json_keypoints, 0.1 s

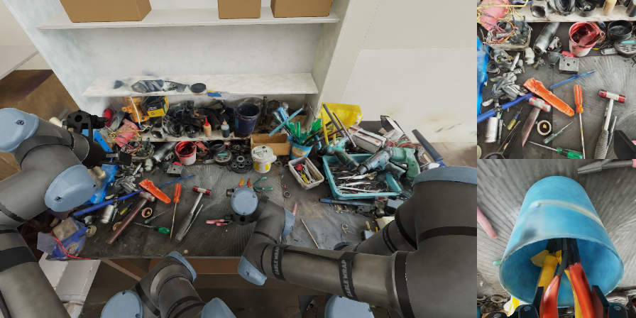R 433 -31 144, 59 -1 -81, 7 100 4, 49. L 370 370 421, 47 1 -88, 2 -100 0, 87. Camera -42 -29 923, 65 2 -76, 1 -100 -2
{"right": {"points": [362.0, -30.3, 240.7, 430.1, -65.4, 142.2, 435.2, 3.2, 145.3]}, "left": {"points": [313.6, 368.5, 526.6, 371.5, 316.2, 420.9, 369.5, 423.2, 421.1]}}

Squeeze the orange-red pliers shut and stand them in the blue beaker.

{"right": {"points": [361.5, -31.2, 210.6, 430.9, -46.3, 112.8, 433.0, -17.8, 114.0]}, "left": {"points": [313.6, 368.6, 526.7, 371.5, 315.9, 420.9, 369.5, 423.5, 421.1]}}
